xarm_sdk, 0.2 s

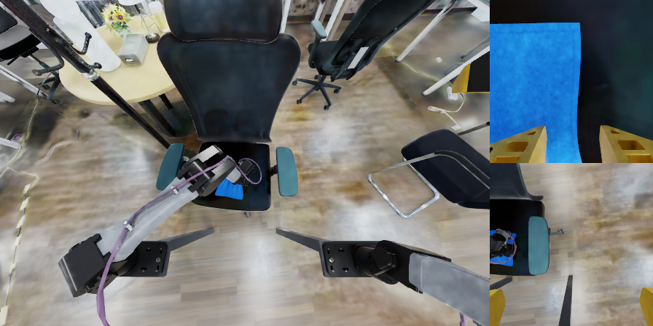R 270 -356 713, 45 0 -89, -2 -100 -2, 93. L 325 14 25, 21 -14 -97, -27 -96 8, 33. Camera 97 0 848, 38 0 -93, 0 -100 0
right.set_servo_cartesian([270.4, -356.0, 713.3, -179.0, -27.0, -1.6])
right.set_gripper_position(850)
left.set_servo_cartesian([325.4, 14.5, 24.5, 175.3, -13.7, -14.8])
left.set_gripper_position(304)

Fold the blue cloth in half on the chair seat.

right.set_servo_cartesian([270.4, -356.0, 713.4, -179.0, -27.0, -1.6])
left.set_servo_cartesian([325.9, 14.3, 26.2, 175.2, -13.9, -14.8])
left.set_gripper_position(314)
